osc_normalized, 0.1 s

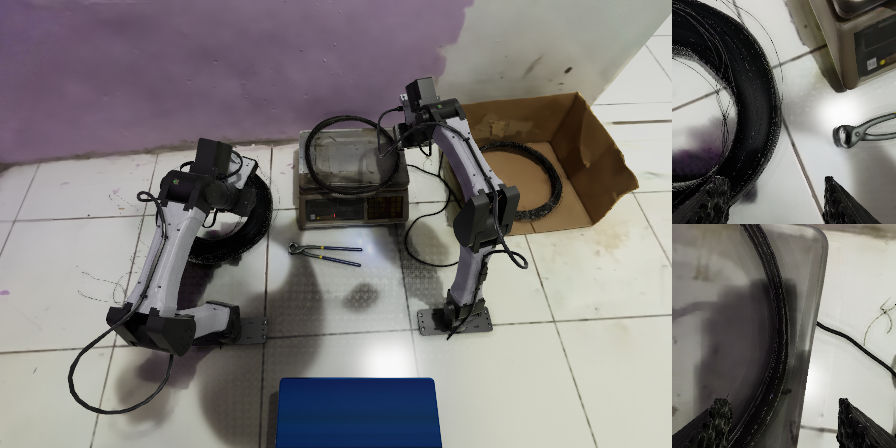R 464 -201 224, 47 7 -88, 14 -99 0, 51. L 265 232 265, 44 -17 -88, -39 -92 -2, 45. Camera -193 32 992, 46 -2 -89, -5 -100 0

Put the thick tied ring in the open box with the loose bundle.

[0.000, 0.000, 0.000, 0.000, 0.000, 0.000, -0.08, 0.000, 0.000, 0.000, 0.000, 0.000, 0.000, 0.02]
